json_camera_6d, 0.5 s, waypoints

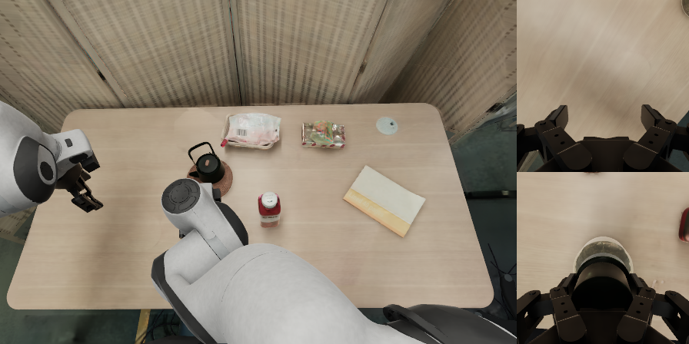R -124 179 799, 3 42 90, 99 -11 2, 61. L -419 50 739, 3 42 91, 55 75 -37, 85. Camera 901, -3 -42 -91
{"right": {"position": [-0.124, 0.179, 0.799], "rotation": [-0.107, -0.899, 0.425, 0.994, -0.108, 0.021], "gripper": 0.061}, "left": {"position": [-0.419, 0.050, 0.739], "rotation": [0.838, -0.506, 0.207, 0.545, 0.752, -0.371], "gripper": 0.085}}

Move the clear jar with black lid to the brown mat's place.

{"right": {"position": [-0.127, 0.147, 0.730], "rotation": [-0.107, -0.899, 0.425, 0.994, -0.108, 0.021], "gripper": 0.021}, "left": {"position": [-0.419, 0.050, 0.739], "rotation": [0.838, -0.505, 0.207, 0.545, 0.752, -0.371], "gripper": 0.085}}
